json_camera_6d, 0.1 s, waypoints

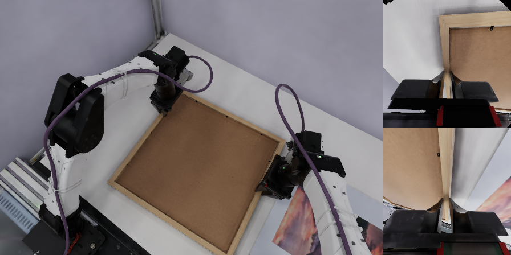R 210 181 727, -21 27 94, 81 58 2, 17. L -96 -58 848, 3 27 96, 84 52 -17, 16. Camera 756, 0 -45 -89
{"right": {"position": [0.210, 0.181, 0.727], "rotation": [0.540, -0.767, 0.346, 0.815, 0.580, 0.016], "gripper": 0.017}, "left": {"position": [-0.096, -0.058, 0.848], "rotation": [0.546, -0.811, 0.211, 0.837, 0.520, -0.170], "gripper": 0.016}}

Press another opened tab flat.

{"right": {"position": [0.213, 0.196, 0.741], "rotation": [0.529, -0.763, 0.372, 0.847, 0.445, -0.292], "gripper": 0.017}, "left": {"position": [-0.086, -0.039, 0.858], "rotation": [0.549, -0.800, 0.244, 0.834, 0.500, -0.235], "gripper": 0.000}}
